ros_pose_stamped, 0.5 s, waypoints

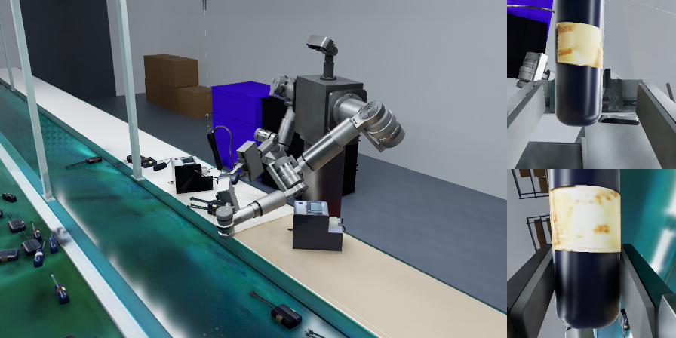R 438 53 224, 80 52 -30, -30 -9 -95, 28. L 471 105 215, -34 -92 20, 29 10 95, 46. Camera 946 1677 876, -32 -88 -34, -94 34 0
right_pose: {position: {x: 0.4382, y: 0.0531, z: 0.2244}, orientation: {x: -0.692, y: 0.413, z: -0.259, w: 0.533}}
right_gripper: {position: 0.0276}
left_pose: {position: {x: 0.4709, y: 0.1048, z: 0.2152}, orientation: {x: 0.632, y: -0.035, z: -0.225, w: 0.741}}
left_gripper: {position: 0.0462}

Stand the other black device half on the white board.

right_gripper: {position: 0.0164}
left_pose: {position: {x: 0.4606, y: 0.0823, z: 0.2165}, orientation: {x: 0.635, y: -0.034, z: -0.228, w: 0.738}}
